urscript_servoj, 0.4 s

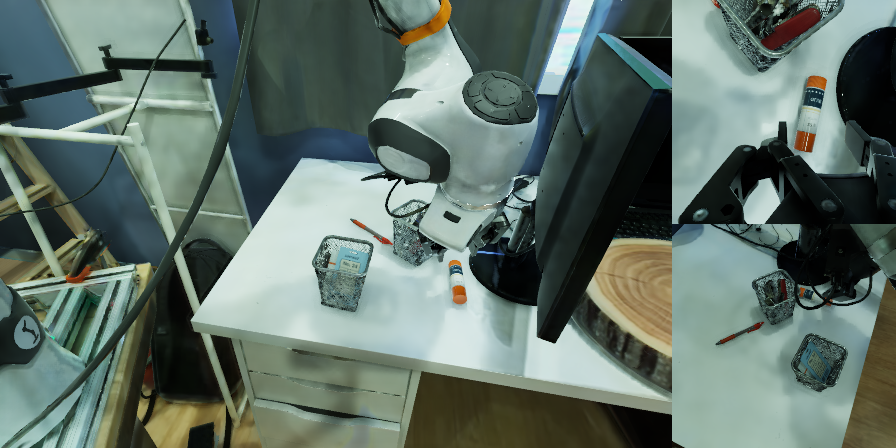R joints 11 34 -5 -115 63 156 52, 647 86 109, 28 34 -90, 95 -22 21, 56. Camera 308 -313 500, 23 79 -57, 96 -28 0
servoj([0.1977, 0.5868, -0.0927, -2.0013, 1.0940, 2.7191, 0.9125])
rq_move(94)

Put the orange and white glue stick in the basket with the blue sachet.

servoj([0.0993, 0.6834, 0.0420, -1.9512, 1.4593, 2.8810, 0.7307])
rq_move(95)
